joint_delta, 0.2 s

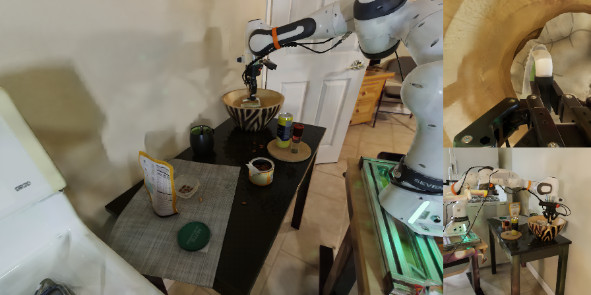R joints 108 -64 -121 -68 -52 105 -41, 594 -456 139, -1 1 -100, -42 91 1, 18. Camera 286 591 508, 37 -77 -52, -91 -41 -4

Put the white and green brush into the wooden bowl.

R506494499511498504499482
